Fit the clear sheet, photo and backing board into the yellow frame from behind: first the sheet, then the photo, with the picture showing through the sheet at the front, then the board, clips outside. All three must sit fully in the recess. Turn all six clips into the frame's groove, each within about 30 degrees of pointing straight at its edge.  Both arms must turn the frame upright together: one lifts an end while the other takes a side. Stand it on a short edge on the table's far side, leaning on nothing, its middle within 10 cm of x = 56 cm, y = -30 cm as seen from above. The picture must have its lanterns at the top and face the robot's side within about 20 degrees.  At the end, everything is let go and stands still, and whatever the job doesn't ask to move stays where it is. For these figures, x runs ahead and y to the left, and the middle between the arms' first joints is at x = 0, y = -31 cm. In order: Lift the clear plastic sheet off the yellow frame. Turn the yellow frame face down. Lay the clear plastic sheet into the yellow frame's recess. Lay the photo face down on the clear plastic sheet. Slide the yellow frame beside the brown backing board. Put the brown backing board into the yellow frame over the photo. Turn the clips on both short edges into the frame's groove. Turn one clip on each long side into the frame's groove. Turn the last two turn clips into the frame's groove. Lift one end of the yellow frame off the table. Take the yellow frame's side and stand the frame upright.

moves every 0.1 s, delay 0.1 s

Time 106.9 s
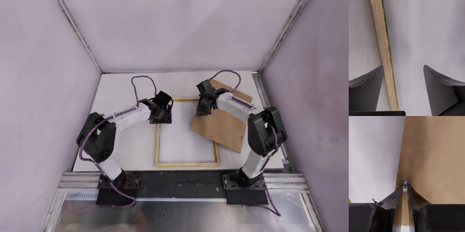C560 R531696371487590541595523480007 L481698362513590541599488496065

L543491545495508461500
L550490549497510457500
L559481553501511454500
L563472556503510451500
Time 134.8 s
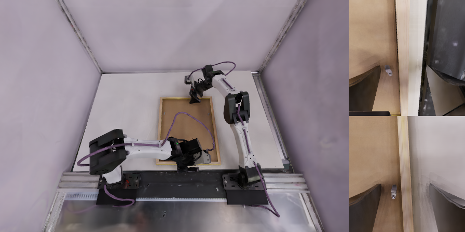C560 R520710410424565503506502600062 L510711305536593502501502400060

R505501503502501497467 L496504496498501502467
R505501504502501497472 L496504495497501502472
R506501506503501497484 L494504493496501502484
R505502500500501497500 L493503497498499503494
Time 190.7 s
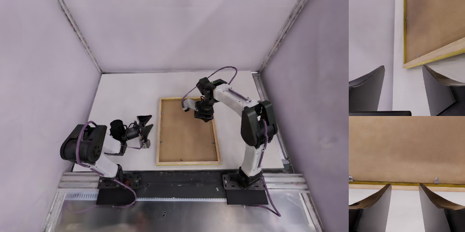C560 R537696361474596496496503600044 L466692356588515544502593464061

R452485447502503528500
R448486450504503530500
R445483453505503531500
R444481454506504532500
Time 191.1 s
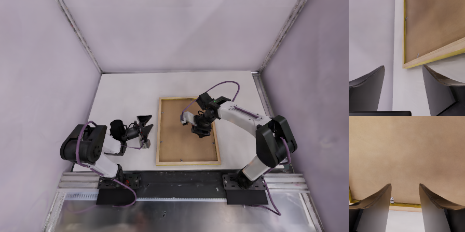C560 R527697338455589492496507600044 L466692356588515544502593464061

R443480456506504533500
R442482456505505533500
R441484458505505532500
R440487459504505531500
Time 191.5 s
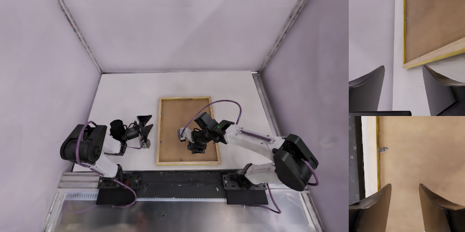C560 R516700318436576492494506600044 L466692356588515544502593464061

R440488461504506530500
R450490480505508525500
R458489498506510522500
R465485513506511518500
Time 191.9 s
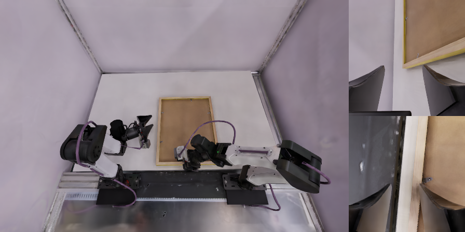C560 R505706300425564488490507599044 L466692356588515544502593464061

R474489514506510514500
R481489511505507509500
R484486511505506508500
R485483511504505508500
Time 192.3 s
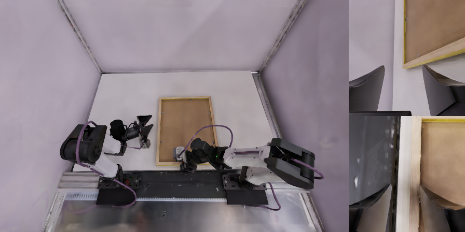C560 R501708301420559493495505600044 L466692356588515544502593464061

R486483511504504507500
R487484511504504507500
R488485510504504506500
R489486510504503506500
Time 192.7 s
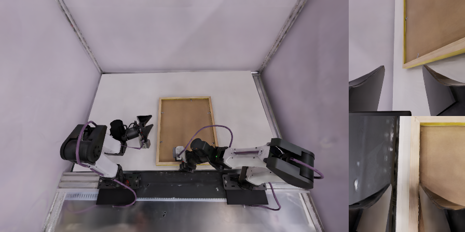C560 R500707301418557495496504600044 L466692356588515544502593464061

R491488507504502504500
R493490505503501503500
R494492503502501502500
R495492503
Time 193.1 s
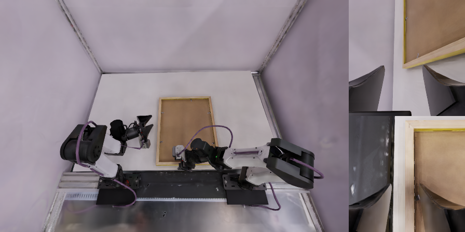C560 R499706303417556498499501600044 L466692356588515544502593464061

R495493502
R497495501
R499497500
hold
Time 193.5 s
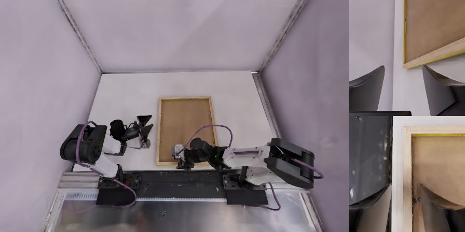C560 R498704304416555499499500600044 L466692356588515544502593464061

hold
hold
hold
hold
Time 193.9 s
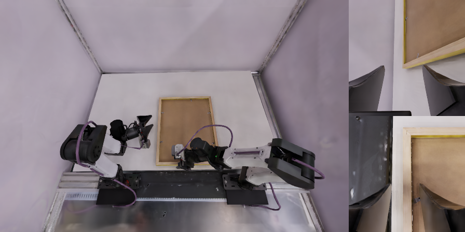C560 R498703304416554499499500600044 L466692356588515544502593464061

R497505500
R494509501
R492511502
R493513502
R495512502
R496509502
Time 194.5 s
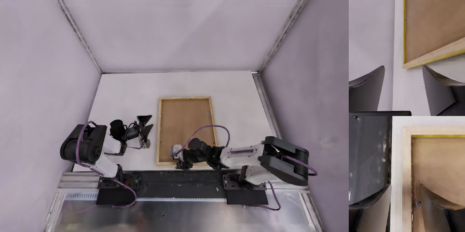C560 R496706304416555499499500600044 L466692356588515544502593464061

R497510502
R499512501
R500513500
R502511499
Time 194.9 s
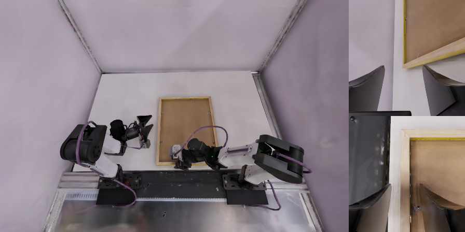C560 R495707305415553499499500600044 L466692356588515544502593464061

R503510499
R504509498
R505510498
R506511498
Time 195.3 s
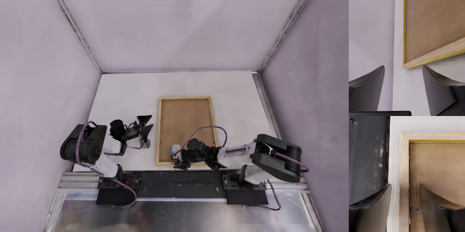C560 R494707305415552499499499600044 L466692356588515544502593464061

R506511498
R506510498
R505507498
R503504499
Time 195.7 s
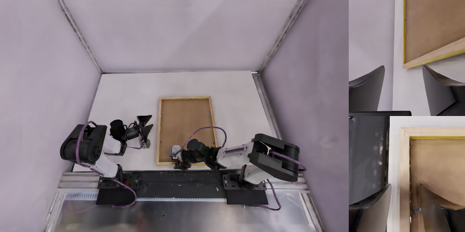C560 R494709305415553499499500600044 L466692356588515544502593464061

R503504499
R503504499
R503504499
R503503499
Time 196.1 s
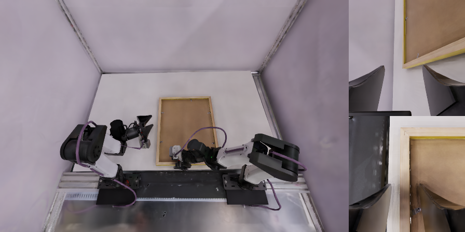C560 R494709305415553499499499600044 L466692356588515544502593464061

R503503499
R503503499
R503503499
R503503499
R503503499
R503503499
R503503499
R503503499
R503503499
R503503499
R503503499
R503503499
R502503499499500499460
R502503499499500499460
R502503498499500499470
R502502499499500499487
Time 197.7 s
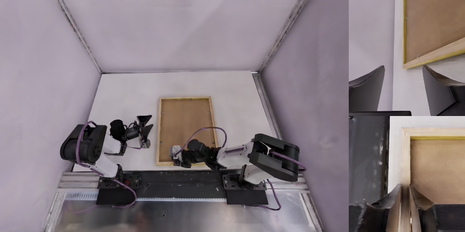C560 R494709305415553499499500600014 L466692356588515544502593464061

R502486501495500499487
R503471502491500499487
R501455504487499500490
R495441508485500502490
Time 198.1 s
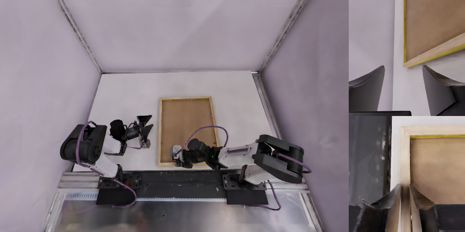C560 R497708304418557497498503600015 L466692356588515544502593464061

R489432513484500505490
R488429513484500506490
R489428514484500506490
R490427514484500507490
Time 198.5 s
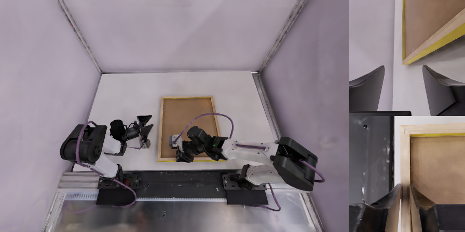C560 R497695307419558490500517599015 L466692356588515544502593464061

R491427515483499507490
R492427516483499507490
R492442512488499507490
R491459507492499507490
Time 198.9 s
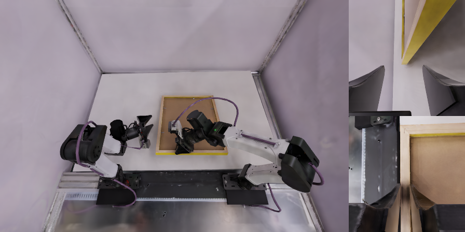C560 R497680312419556483502531595015 L466692356588515544502593464061

R492473501496499507490
R492476501497498507490
R491476501497499507490
R491476501497499508490
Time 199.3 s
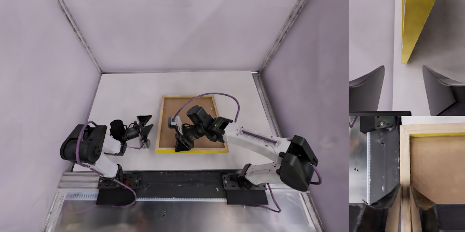C560 R497677313419556482502534594015 L466692356588515544502593464061

R491477501498499508490
R491480501498498507490
R492483500499498507490
R493486499500497506490
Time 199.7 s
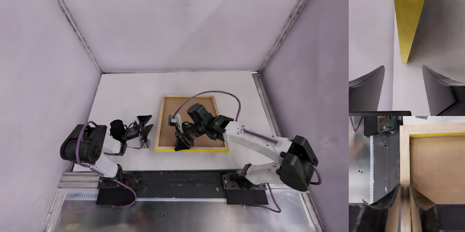C560 R497674314418554481503537593015 L466692356588515544502593464061

R494491498502497505490
R495493499503497504490
R495494499503497504490
R496495500503498504490
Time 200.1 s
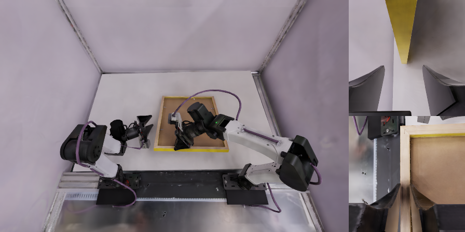C560 R496673314417553480503539592015 L466692356588515544502593464061

R496495500503498504490
R496496501503498503490
R497496501504498503490
R498498502504499502490
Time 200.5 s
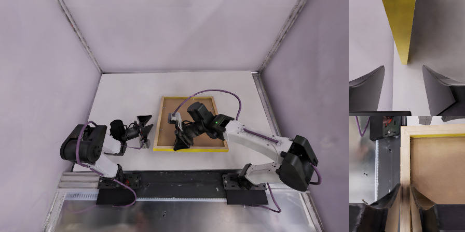C560 R496672313417551479502540592015 L466692356588515544502593464061

R498498503504499502490
R498498503504499502490
R499499503504499501490
R499499503503499501490
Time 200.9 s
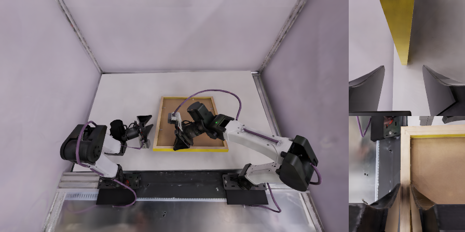C560 R495672313416550479501540592015 L466692356588515544502593464061

R499500502503500501490
R499500502503500501490
R500500502
R500501502
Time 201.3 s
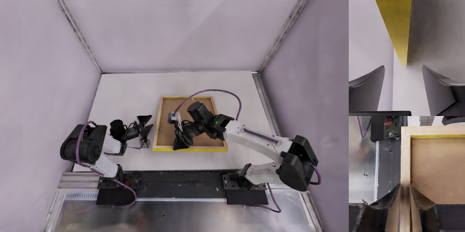C560 R495671313416550479500539592015 L466692356588515544502593464061

hold
hold
hold
R501502500
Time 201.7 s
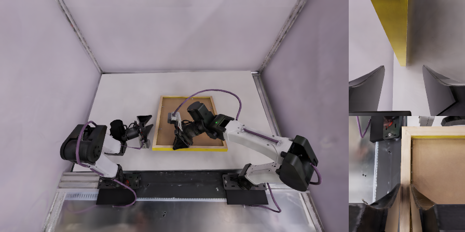C560 R495671314416549479499537593015 L466692356588515544502593464061

R502502500
R502502500 L508498501500505499500
R502502500 L517496502500510498500
R502502500 L524495503501514497500
R502502500 L528494503501516496500
R501502500 L526496499500516496500
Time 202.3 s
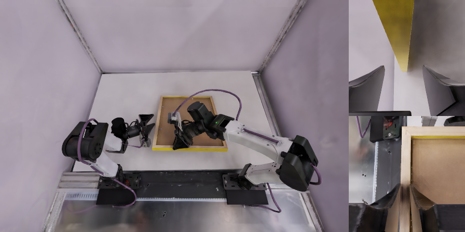C560 R495671314416549479499537593015 L469692358591514538501593464061

L523495498501514495500
L518493498501511495500
L515493498501509496500
L510492499501506497500
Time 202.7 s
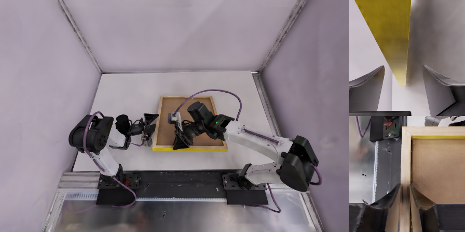C560 R495671314415549479499537593015 L475693357596511527499593463061

L507491500502504498500
L505494500501503498500
L504495500500503498500
L504495500
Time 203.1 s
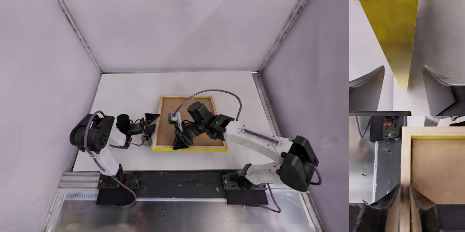C560 R495671314416549479499537593015 L476691357596510525500593464061

L504496501
L503497501
L502499500
hold
